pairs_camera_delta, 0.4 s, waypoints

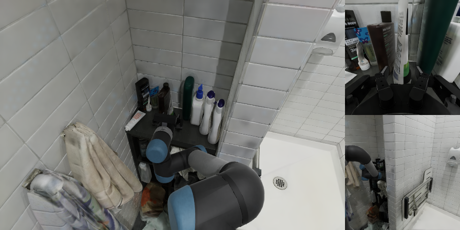R -9 6 1010, 17 -45 87, 98 14 -12, 62. Camera 924, 0 -67 -74

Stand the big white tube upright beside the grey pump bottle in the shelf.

position x=+2 y=-6 z=+5 rotation rx=-0.1 ry=+0.0 rz=-0.1 grip=-4
